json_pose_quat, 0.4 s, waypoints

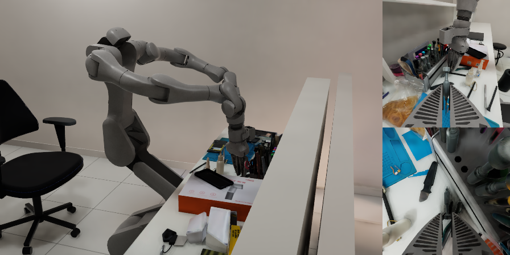R 605 -44 34, 9 17 -98, 87 -49 -1, 20. L 535 170 159, 36 -77 -53, -90 -43 0, 13. Camera 964 -1665 852, -32 88 -34, 94 34 0
{"right": {"position": [0.605, -0.044, 0.034], "rotation": [0.052, -0.860, -0.501, -0.080], "gripper": 0.020}, "left": {"position": [0.535, 0.170, 0.159], "rotation": [0.259, 0.739, -0.468, 0.411], "gripper": 0.013}}

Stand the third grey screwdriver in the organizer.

{"right": {"position": [0.604, -0.045, 0.027], "rotation": [0.047, -0.860, -0.501, -0.084]}, "left": {"rotation": [0.259, 0.738, -0.467, 0.412], "gripper": 0.000}}
